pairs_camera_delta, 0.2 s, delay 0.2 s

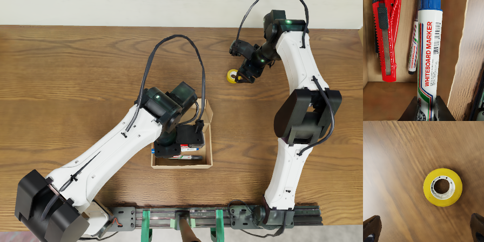R 220 -180 807, -32 21 92, 46 -82 35, 79. L -31 82 648, 10 47 88, 10 88 -47, 14. Camera 788, 3 -33 -94

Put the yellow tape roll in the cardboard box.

R: position x=-4 y=-18 z=+15 rotation rx=+1.5 ry=-0.1 rz=+1.6 grip=+1 | L: position x=+18 y=-12 z=+7 rotation rx=+1.1 ry=+3.3 rz=+2.6 grip=-14
